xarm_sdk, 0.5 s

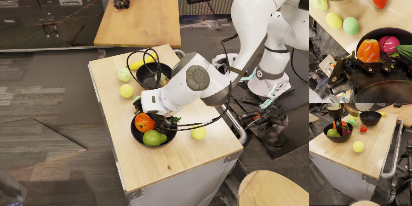R 690 91 56, 31 -39 -87, -49 71 -50, 87. Camera 843 557 728, -25 -60 -76, -92 38 0
arm.set_servo_cartesian([689.7, 90.5, 56.0, -150.0, 1.6, -144.6])
arm.set_gripper_position(847)

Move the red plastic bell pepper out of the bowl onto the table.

arm.set_servo_cartesian([687.5, 90.5, 58.0, -150.2, 1.6, -144.9])
arm.set_gripper_position(848)
